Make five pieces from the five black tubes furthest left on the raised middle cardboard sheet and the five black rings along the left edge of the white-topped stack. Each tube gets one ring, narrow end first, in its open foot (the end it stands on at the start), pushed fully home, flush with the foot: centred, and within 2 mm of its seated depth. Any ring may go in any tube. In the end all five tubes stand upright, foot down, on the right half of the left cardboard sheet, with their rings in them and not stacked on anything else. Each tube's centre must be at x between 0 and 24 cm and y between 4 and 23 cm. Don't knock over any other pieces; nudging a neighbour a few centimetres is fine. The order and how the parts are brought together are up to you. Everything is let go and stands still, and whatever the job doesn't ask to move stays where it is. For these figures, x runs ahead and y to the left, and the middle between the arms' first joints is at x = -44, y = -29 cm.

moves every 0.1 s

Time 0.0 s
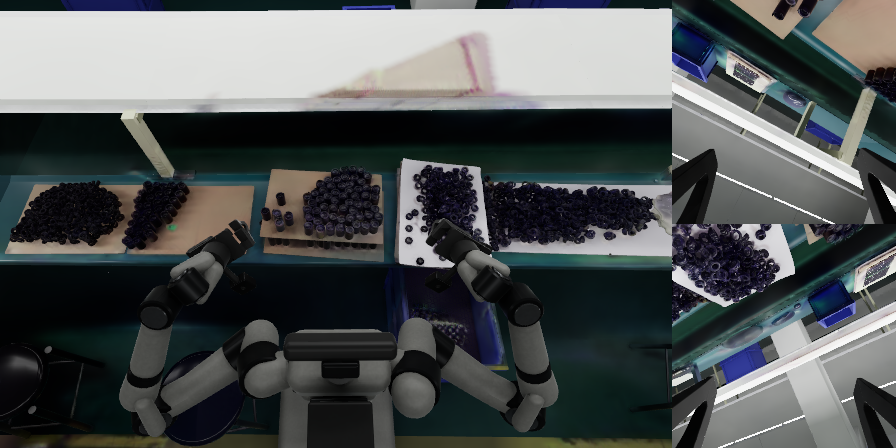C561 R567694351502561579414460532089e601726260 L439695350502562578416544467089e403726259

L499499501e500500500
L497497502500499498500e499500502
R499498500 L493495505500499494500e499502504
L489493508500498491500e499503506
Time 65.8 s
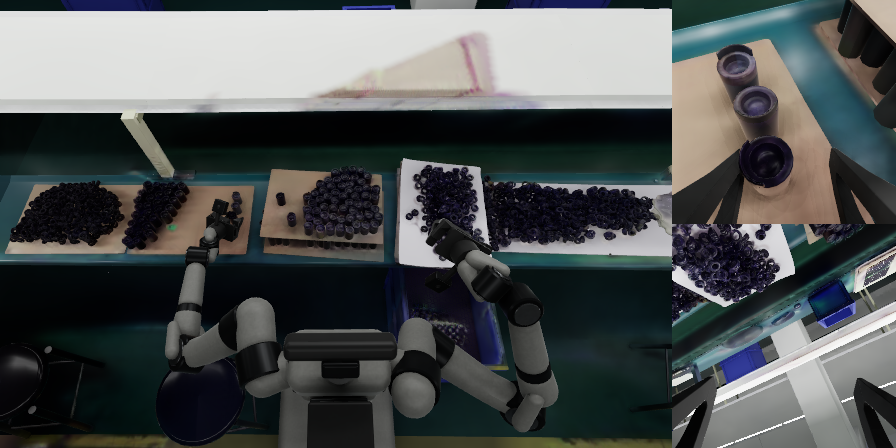C561 R567694351502561579414460532089e601726260 L413787414533552579593499462053e409744291

L498458492
L516463491500503502500
L534474490500507502500
L553481488499511500500
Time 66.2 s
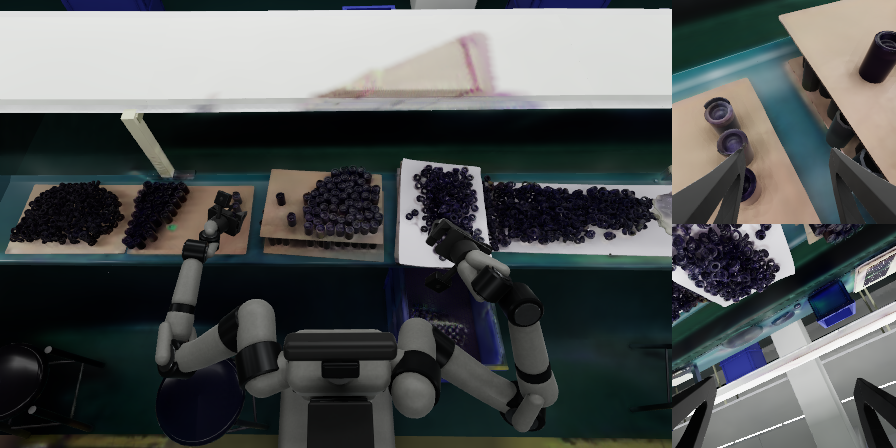C561 R567694351502561579414460532089e601726260 L423772411538552577589500455053e405741288

L557479489499511500500
L562479491500511501500
L565484491500511500500
L559489493501509500500
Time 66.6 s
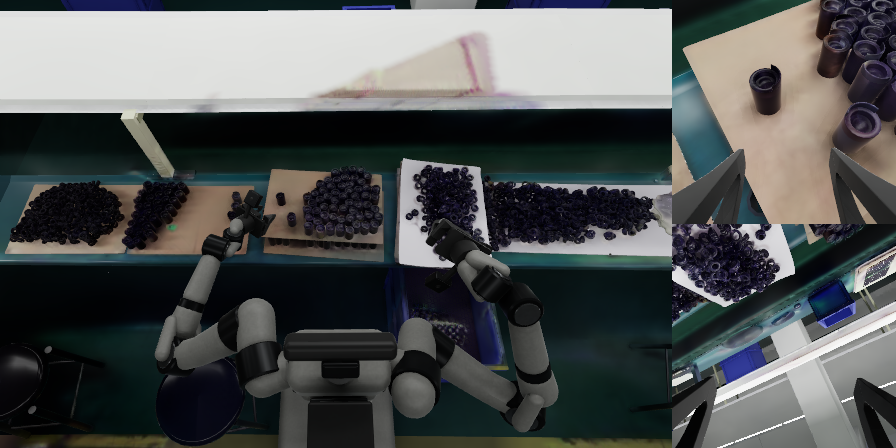C561 R567694351502561579414460532089e601726260 L449767406550553568581499441053e405740289

L553493494501507500500
L537496496501504501500
L522495500501502501500
L507495503
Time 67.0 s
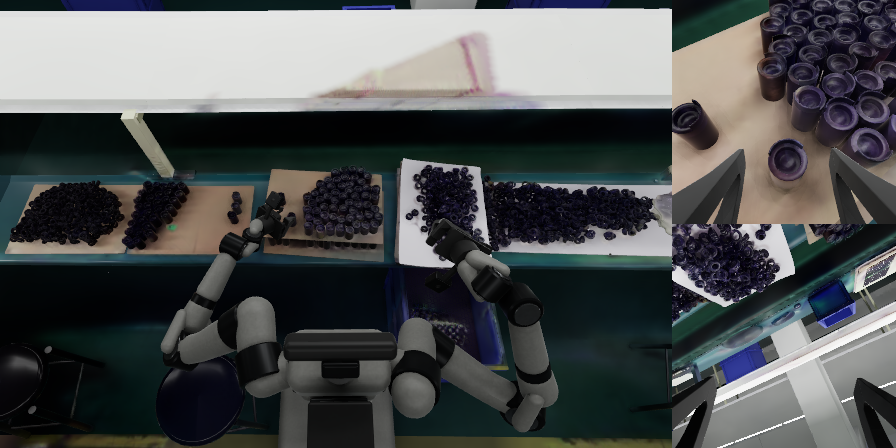C561 R567694351502561579414460532089e601726260 L463766404555553564576499435053e407741293

L502496502
L499499501
hold
hold
L499499501
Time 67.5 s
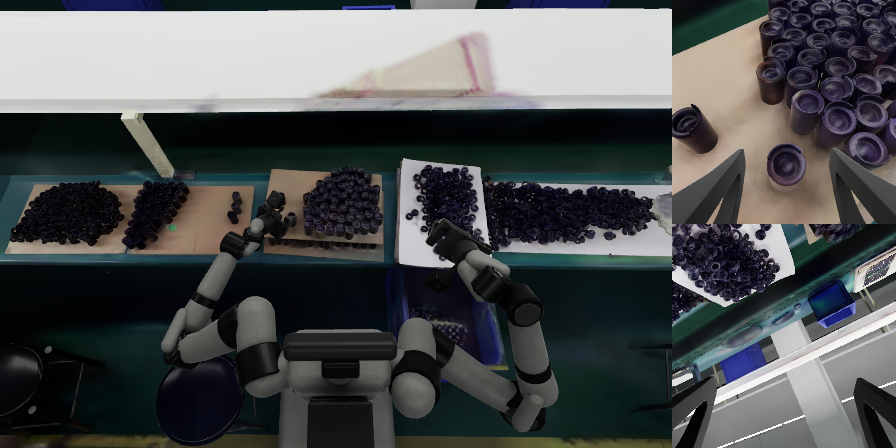C561 R567694351502561579414460532089e601726260 L464765404555553564576499436053e407741293

hold
hold
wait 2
L502506503
L505512505
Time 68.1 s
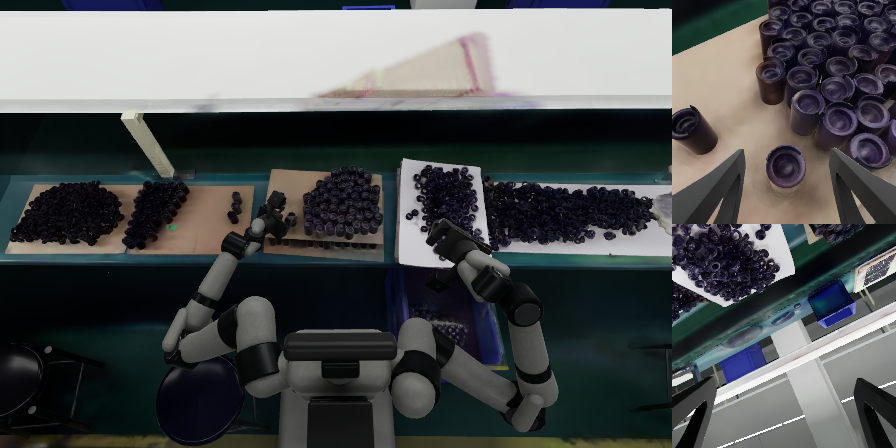C561 R567694351502561579414460532089e601726260 L465767405554554564577500436053e408742293

L504522504
L502526504
L500525502
L501520500
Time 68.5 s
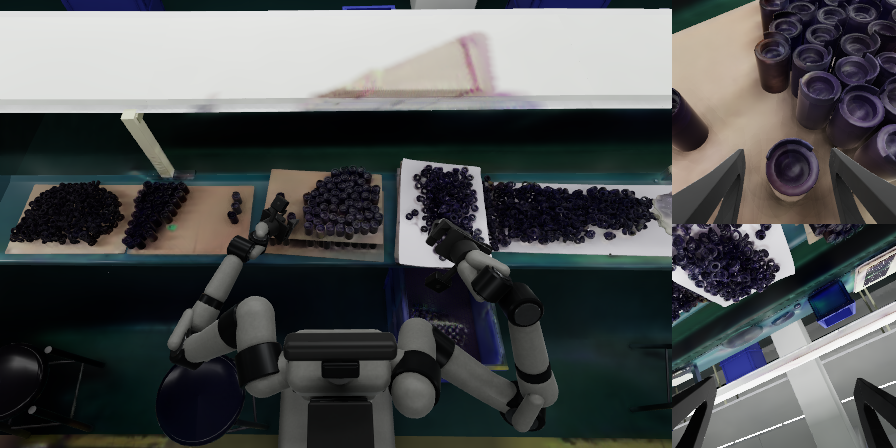C561 R567694351502561579414460532089e601726260 L465775406553553566577501437053e410744294

L501511499500501499483
L502506498500501499483
L502502498500501499491
L502502498
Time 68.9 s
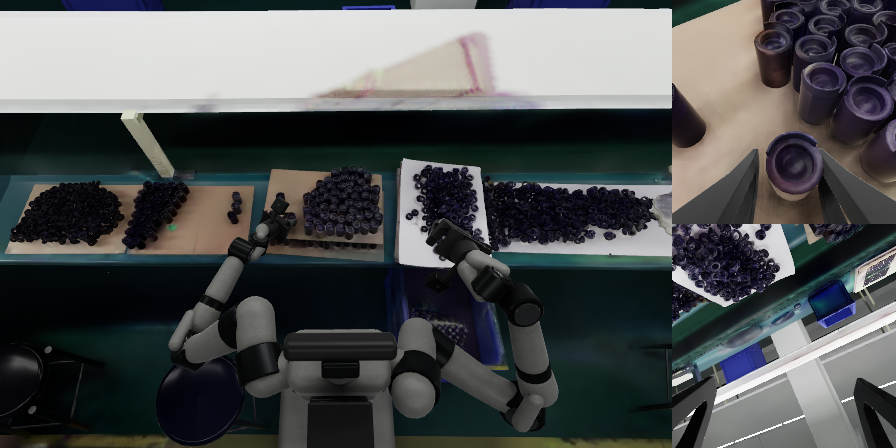C561 R567694351502561579414460532089e601726260 L465777407553553566577501437036e410745293

L502502498
L502502499
L502501499499501499464
L501501499499501499464
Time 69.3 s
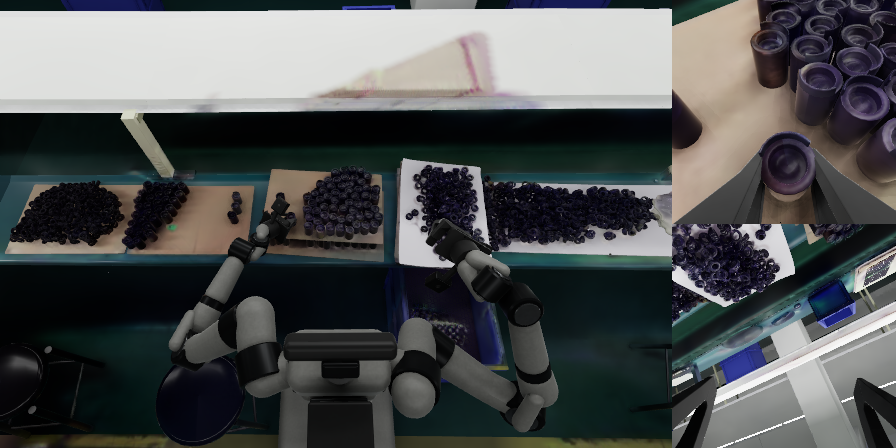C561 R567694351502561579414460532089e601726260 L465777406554553566577501436027e410745293

L500501499500500500473
L499501500500500500474
L500501500500500500474
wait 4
L500493499
L500486499
L500467500
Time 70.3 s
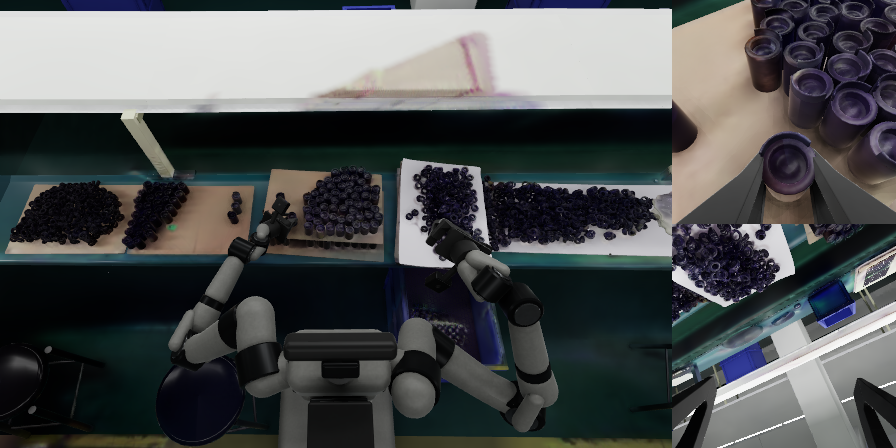C561 R567694351502561579414460532089e601726260 L466775405555553564576499435026e410744294

L498453501
L508455503502501502490
L520467501502502502490
L541484497500504502490
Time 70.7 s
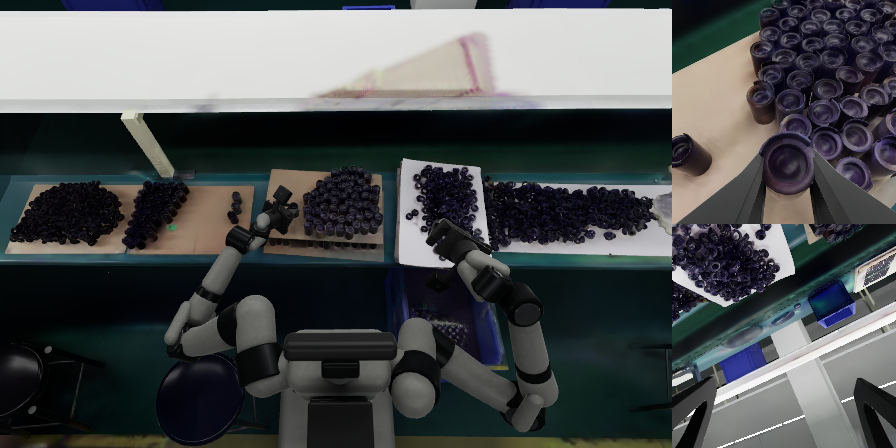C561 R567694351502561579414460532089e601726260 L469761406555554564575501434026e409741297

L556492497501506502490e515499526
L564492498502508502490e520500531
L560489503503506504490
L563489502503506504490
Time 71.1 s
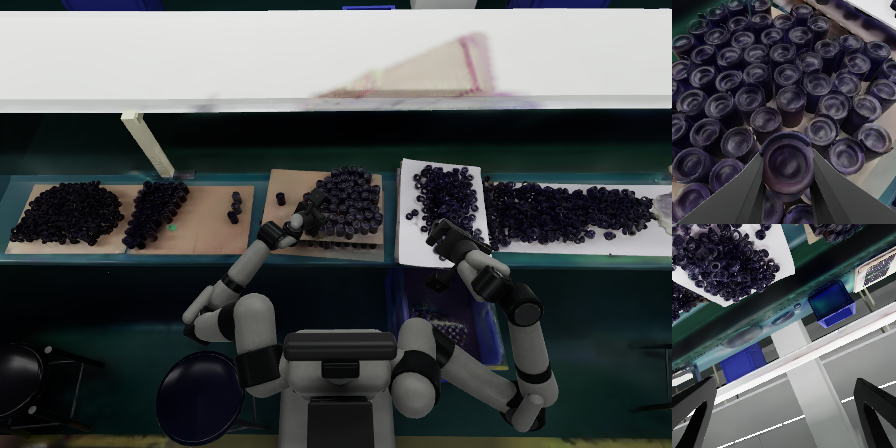C561 R567694351502561579414460532089e601726260 L498762402561557555567502425026e419742310

L567490500502507503490
L565491501502507502490
L565490501503507502490
L566492499502507503490
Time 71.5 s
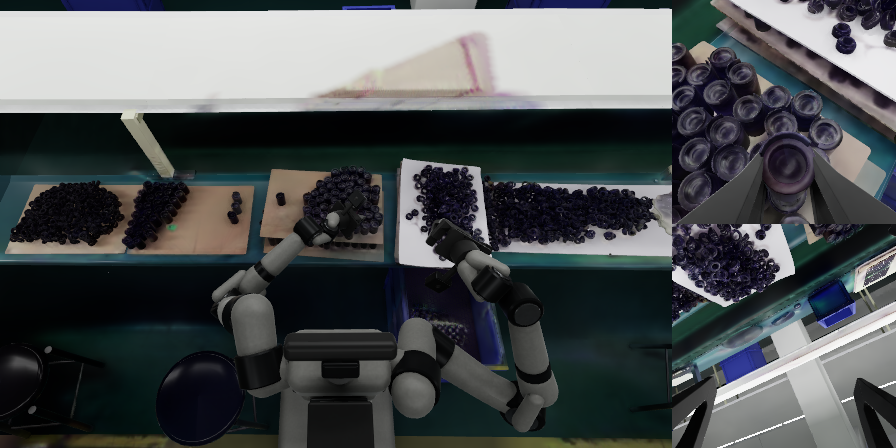C561 R567694351502561579414460532089e601726260 L525763400565559548557504418026e434743321

L567493499502507503490
L560496501503504502490
L554502500502502501490
L537503501
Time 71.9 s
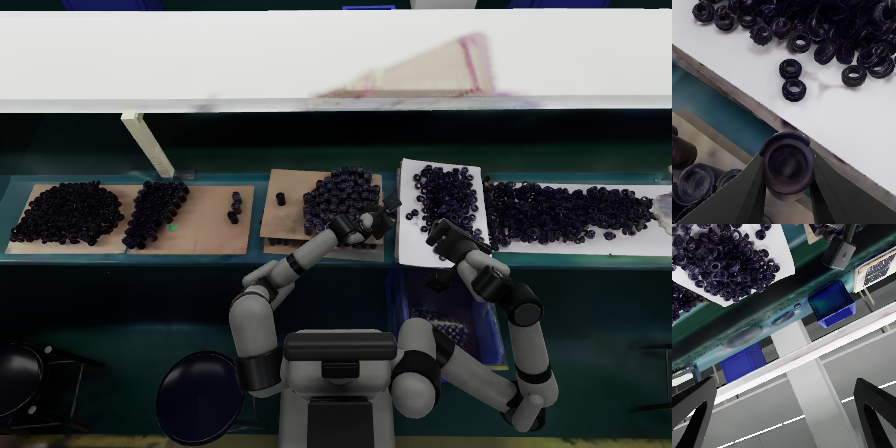C561 R567694351502561579414460532089e601726260 L546765399565562544552506415026e450742329

L524499502
L510495504503499499490
L502496504
L499496503
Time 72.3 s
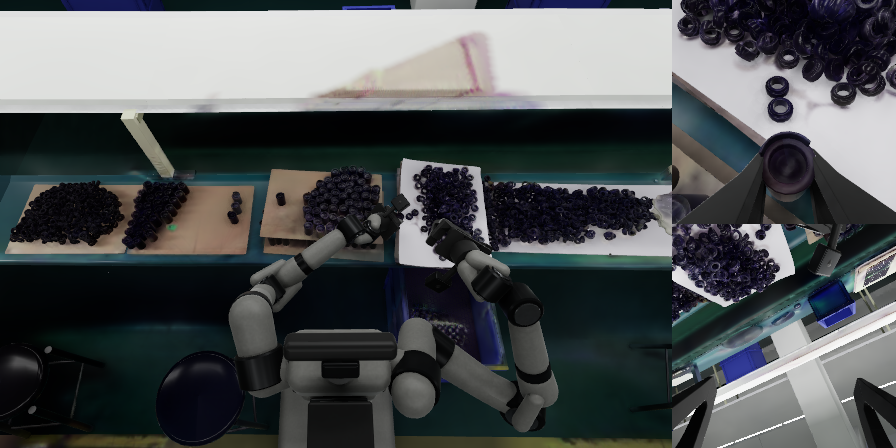C561 R567694351502561579414460532089e601726260 L553766399566561544551506414026e454742329

L499497503
L499497503
L499497502
L499498501
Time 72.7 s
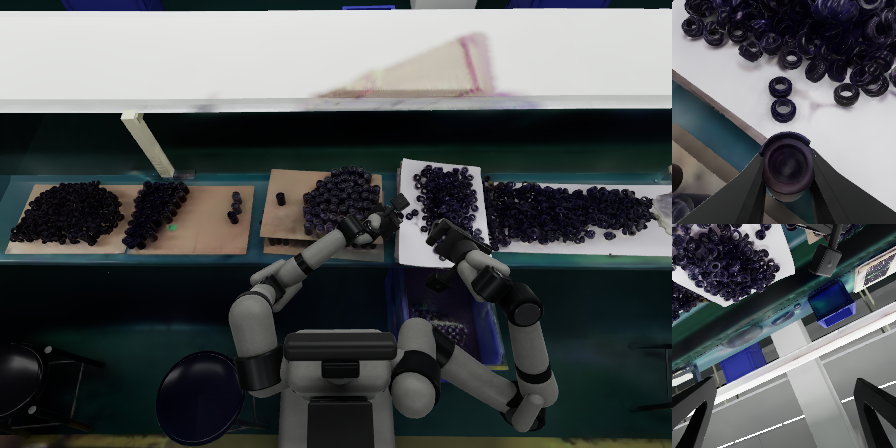C561 R567694351502561579414460532089e601726260 L552765399566560545552507415026e455742330

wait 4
L506500505
L513500508
L525500515
L534498519
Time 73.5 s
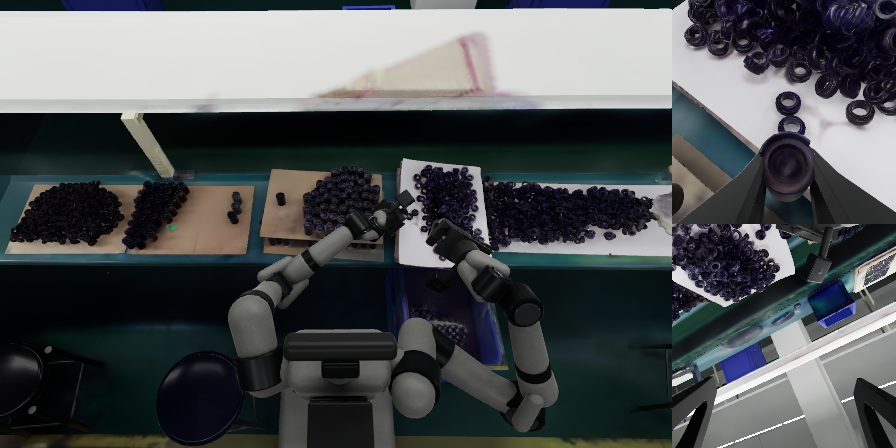C561 R567694351502561579414460532089e601726260 L558767404564561546553508416026e460740332

L531500514
L523500509
L511507505
L503512501
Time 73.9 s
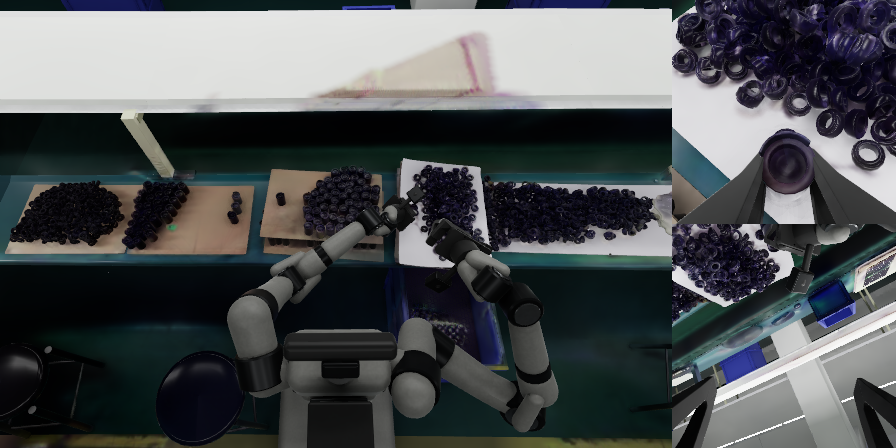C561 R567694351502561579414460532089e601726260 L565768408565560546553508415026e468737334

L500513499
L500513499
L498511496
L496510493
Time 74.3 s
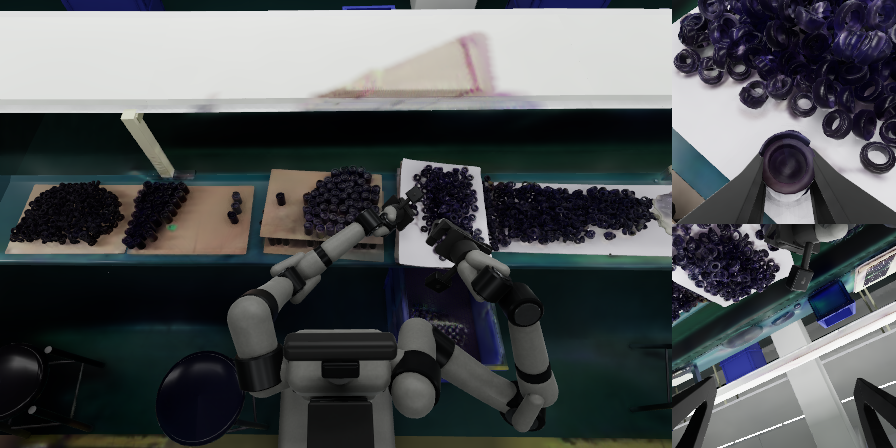C561 R567694351502561579414460532089e601726260 L565769410566559547553509416026e468737334

L495509491
L493509492
L491516493
L489524494497500501490
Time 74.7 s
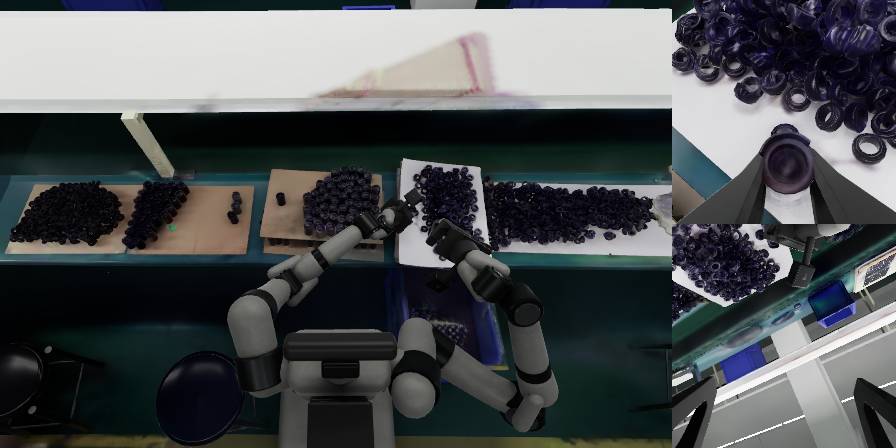C561 R567694351502561579414460532089e601726260 L564769408567557547552509415026e466739333

L491522495497499502490
L491522495496499503490
L494516495496500503490
L496510496496500503490
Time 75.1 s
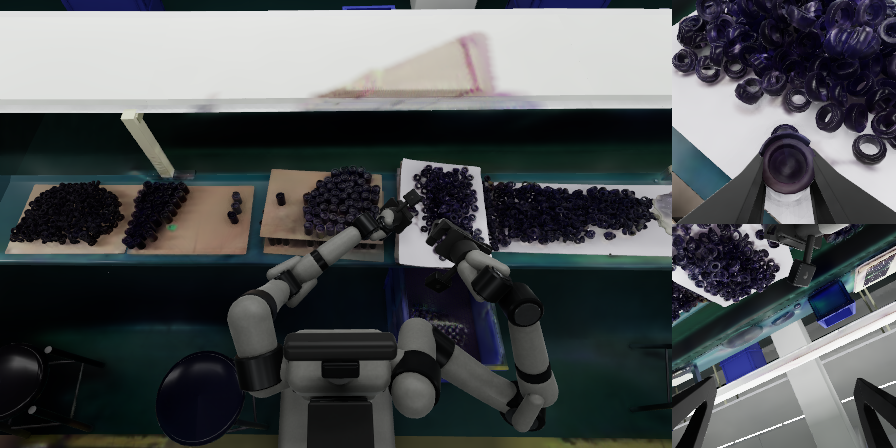C561 R567694351502561579414460532089e601726260 L564769408568556548552509415026e465739332

L497495496496500504490
L499480496496500503490
L492476492
L484477489
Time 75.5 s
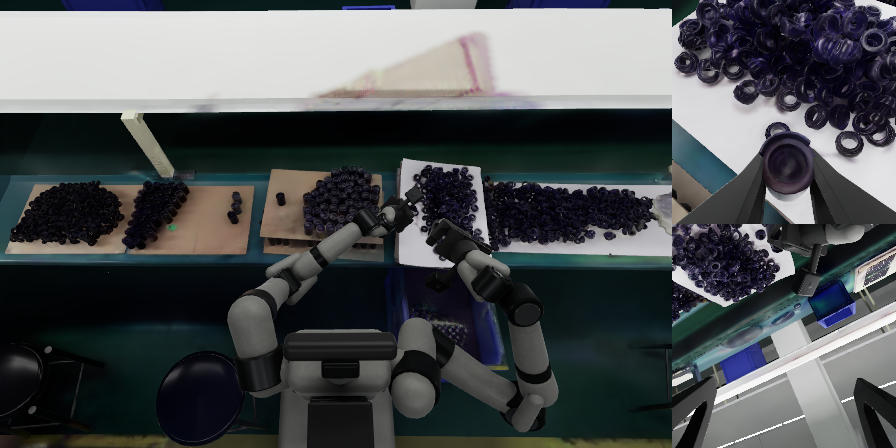C561 R567694351502561579414460532089e601726260 L563762404567559545551508414026e464738333

L471489483
L460501481
L468504485
L479507490
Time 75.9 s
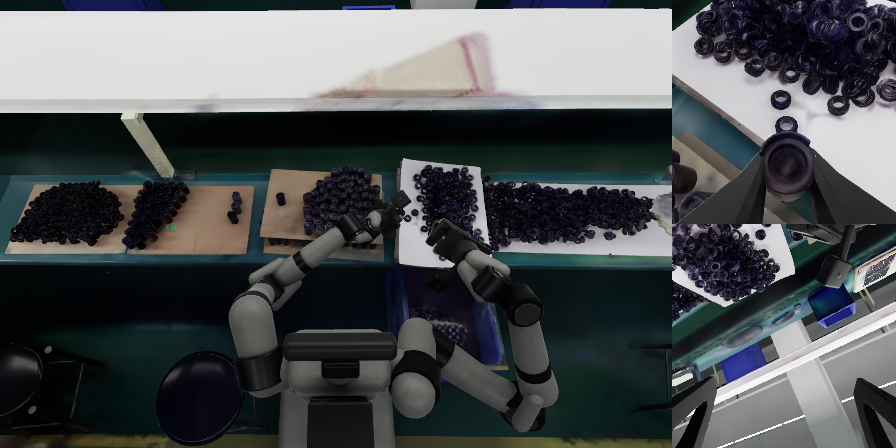C561 R567694351502561579414460532089e601726260 L552759398566559546551509415026e453741330

L489505495
L495502498
L497504499
L498504499
L498504499
L498503499
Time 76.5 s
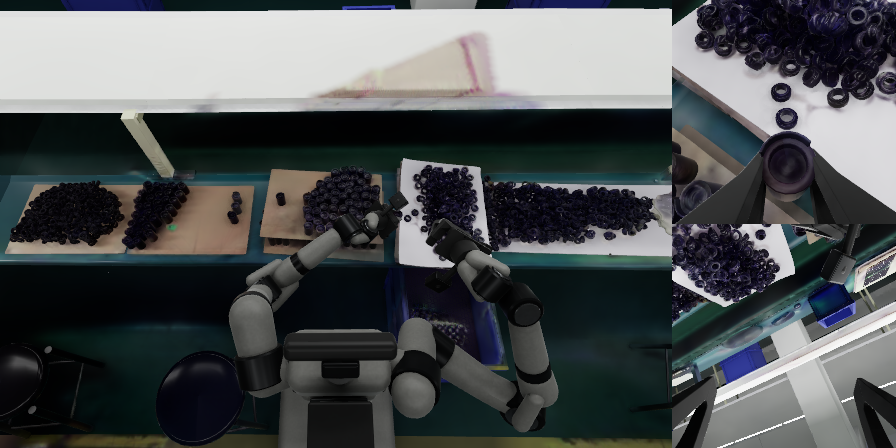C561 R567694351502561579414460532089e601726260 L550759397566559546552508415026e452742329

L498503499
hold
hold
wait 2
L506502503
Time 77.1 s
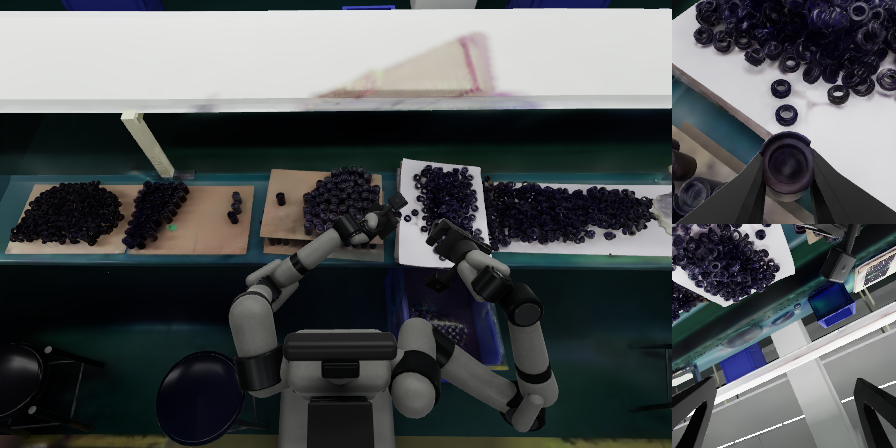C561 R567694351502561579414460532089e601726260 L550760397566560545552508415026e453742329

L512503507
L524506513
L535502517
L537503515
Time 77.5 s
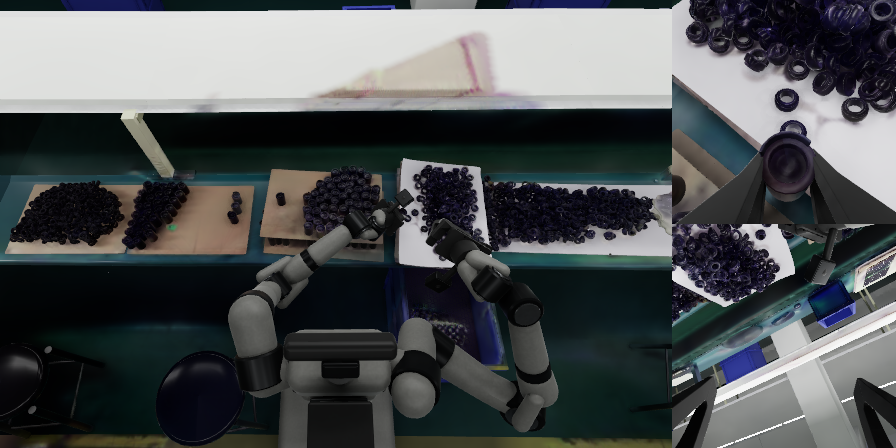C561 R567694351502561579414460532089e601726260 L557765403564562545554506416026e460740332

L535502513
L522507507
L511511501
L504512499
